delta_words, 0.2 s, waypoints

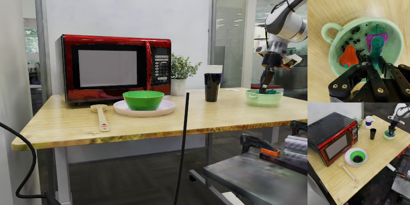R 487 159 1042, -29 94 -19, -22 -26 -94, 21. Camera 219, 0 20 98, 100 0 0

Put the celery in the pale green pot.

R right 5 down 23 away 14 tipaway 2 cw 1 close 21
